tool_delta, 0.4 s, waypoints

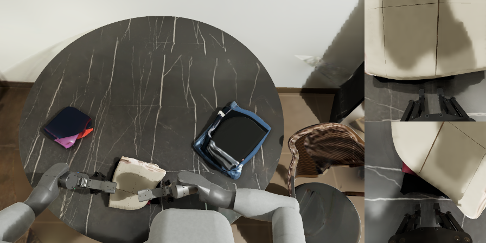R -55 1216 312, -32 93 18, -23 -26 94, 23. L -308 1217 345, 33 92 19, -16 26 -95, 22. Camera 1240, 2 88 47, 100 -2 0

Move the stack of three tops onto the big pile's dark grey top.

R497499503514493508501 L496499500485497496501
